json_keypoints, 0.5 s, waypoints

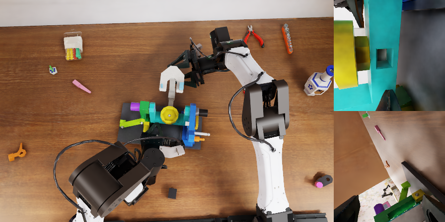R 483 -15 88, -9 95 -31, -36 -32 -88, 63. L 316 50 48, 93 -18 -31, -32 0 -95, 0. Camera 33 35 906, 36 -2 -93, -4 -100 1
{"right": {"points": [493.6, -128.7, 124.7, 498.1, -1.8, 124.4, 468.4, -27.9, 51.7]}, "left": {"points": [204.4, 70.8, 85.8, 313.2, 49.8, 38.7, 319.6, 49.7, 57.6]}}

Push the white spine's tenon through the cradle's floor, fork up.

{"right": {"points": [494.0, -123.6, 114.9, 497.0, 3.5, 114.5, 466.3, -23.6, 41.4]}, "left": {"points": [204.0, 71.3, 84.4, 313.3, 49.7, 38.6, 319.4, 49.7, 57.7]}}
